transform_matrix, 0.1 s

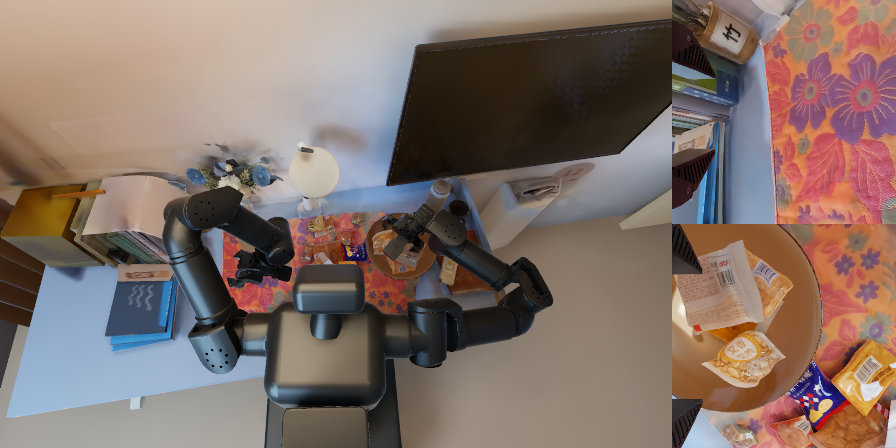R 390 -245 157, 23 2 -97, 65 74 17, 106. L 269 327 178, 31 63 -71, -95 22 -23, 67. Camera -154 -27 1282, 47 1 -88, 0 -100 -1
right matrix: -0.727 0.648 0.226 0.390 0.669 0.743 0.024 -0.245 -0.152 0.169 -0.974 0.157; gripper: 0.106
left matrix: -0.014 -0.950 0.313 0.269 -0.749 0.217 0.626 0.327 -0.663 -0.225 -0.714 0.178; gripper: 0.067

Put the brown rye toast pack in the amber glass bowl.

right matrix: -0.729 0.650 0.215 0.389 0.672 0.739 0.041 -0.238 -0.133 0.175 -0.976 0.154
left matrix: -0.014 -0.950 0.313 0.269 -0.748 0.217 0.627 0.327 -0.663 -0.225 -0.714 0.177; gripper: 0.069
